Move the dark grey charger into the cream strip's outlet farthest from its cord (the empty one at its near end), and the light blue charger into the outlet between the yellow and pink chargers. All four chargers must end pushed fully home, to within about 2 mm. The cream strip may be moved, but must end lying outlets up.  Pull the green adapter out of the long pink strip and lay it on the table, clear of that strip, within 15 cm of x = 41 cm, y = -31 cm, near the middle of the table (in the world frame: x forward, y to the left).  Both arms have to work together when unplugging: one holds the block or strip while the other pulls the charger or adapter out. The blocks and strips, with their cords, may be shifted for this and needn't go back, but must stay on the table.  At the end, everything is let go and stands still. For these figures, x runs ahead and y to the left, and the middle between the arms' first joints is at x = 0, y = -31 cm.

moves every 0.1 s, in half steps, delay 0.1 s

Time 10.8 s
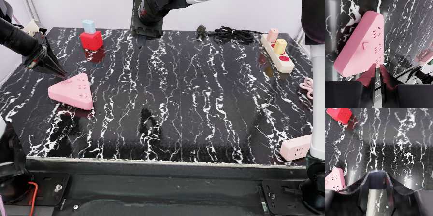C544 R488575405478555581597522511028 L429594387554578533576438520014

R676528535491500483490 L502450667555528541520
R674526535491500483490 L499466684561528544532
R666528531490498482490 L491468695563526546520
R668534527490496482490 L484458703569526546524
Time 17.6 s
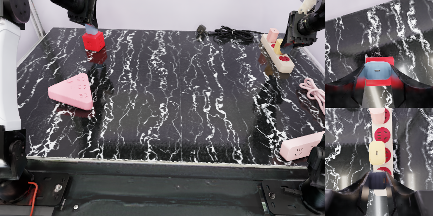C544 R610598433499565576600506496028 L439593458525562575595501468042

R504520498 L676458422507480496490
R504520498 L654458428510474496490
R506516500 L637454431513470495490
R506512503 L631456431511470494490
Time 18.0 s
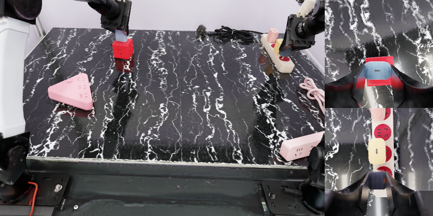C544 R610601433499566575600506496028 L469593445520563575596502472042

R506512503 L633456433511470494490
R504512501 L634458429511470494490
R507512498 L635460427511470494490
R507512498 L637462429510468493490
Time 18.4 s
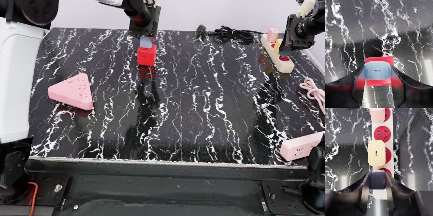C544 R610601434499565576600506496028 L492593433513563577598504481042

R508512497 L638466436511468491490
R510512498 L637470443513466493490
R504536487489500497490 L598478458513470493490
R498558473479500496490 L563486471510472493490
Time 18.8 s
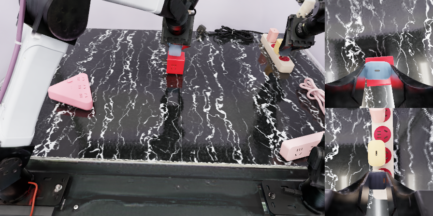C544 R610601434498565576600506497028 L518593422506561579599504489042

R490592452466500495490 L517492488508478494490
R485624428452500496490 L493498504507482496490
R479666394436502500490 L487498507504488496490
R472706361419502504490 L489498506504492498490
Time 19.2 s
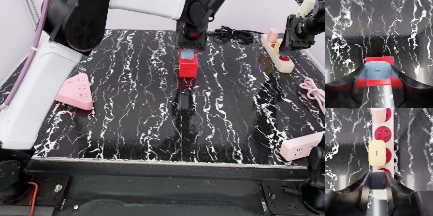C544 R610601434498565576600504499028 L522594419503559581600502495042

R468724340410504505490 L489498506503494500525
R463742321403504507490 L489496506503494500525
R463742321403504507490 L489496506503496500522
R463734324405504507490 L493484507506496497500
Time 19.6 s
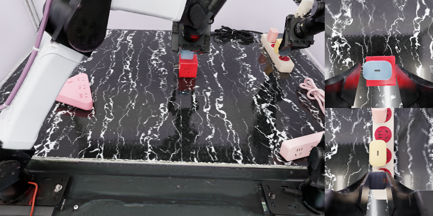C544 R610601434500565576600501499028 L521596419501561580600504496065

R464724326407502505490 L495442509507496496500
R466724324407502505490 L495408509507496496500
R466724324407504508490 L490394507508516494500
R466724324408504509490 L489382509511534488500
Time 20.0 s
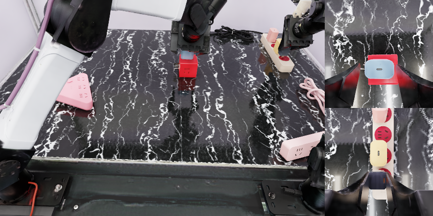C544 R610601434501565576600499499028 L521593419500561580600505496066

R466724324407504511490 L479412505512568487500
R466724324407504511490 L480430506517594483500
R466724324407504511490 L489442509522614477510
R466724324407504511490 L503446511525626474510
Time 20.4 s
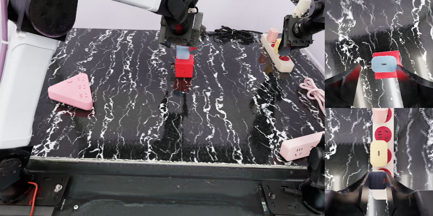C544 R610601434502565576600499499028 L512591417526563573594500467069

R466724324407504511490 L514448505528634471516
R467724323407504511490 L521446495530640471510
R466724324407504511490 L518446481530642471509
R466724324407504511490 L515452473530642471500
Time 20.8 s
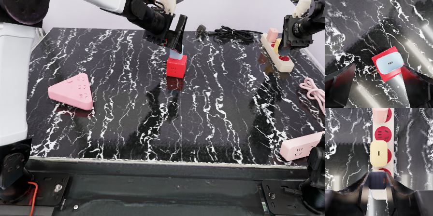C544 R610601434502565576600498499028 L507592420561558554570492429085

R466724324407504511490 L516464468528636474500
R467724323407504511490 L513476463523628475500
R467724323407504511490 L513480454515596481500
R467724323407504511490 L513480449508566483500
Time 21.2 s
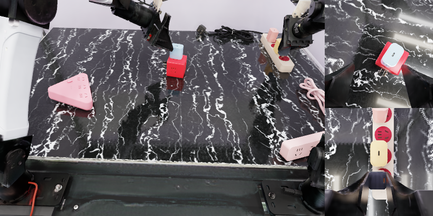C544 R610601434502565576600498499028 L506590422586549518522497402087

R467724323407504511490 L513476449504540484500
R467724323407506511490 L515470464504526484500
R466724324407504511490 L515468478505520486500
R467724323407504511490 L514468483504516487500
